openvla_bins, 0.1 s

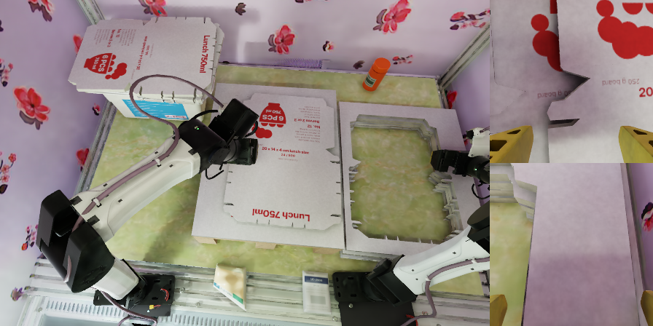R 611 -20 822, 7 -30 95, 100 4 -6, 91. L -18 -36 729, 20 -4 98, 97 10 -20, 57. Camera 803, -2 -41 -91

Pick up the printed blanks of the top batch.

127 126 124 131 131 127 252 128 128 128 128 128 128 159
